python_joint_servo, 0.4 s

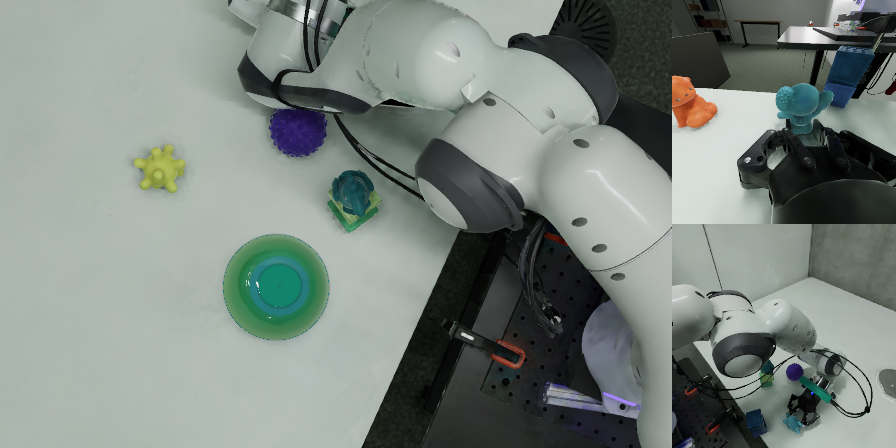R joints -24 78 5 -67 -26 82 -12, 372 -252 15, -90 -6 -44, -7 100 1, 45. Camera 415 59 1363, 1 -4 -100, -92 -40 0
arm.servo_j([-0.423, 1.369, 0.079, -1.165, -0.461, 1.439, -0.202])
arm.gripper.move(0.045)

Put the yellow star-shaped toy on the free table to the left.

arm.servo_j([-0.401, 1.412, 0.075, -1.060, -0.453, 1.384, -0.223])
arm.gripper.move(0.058)
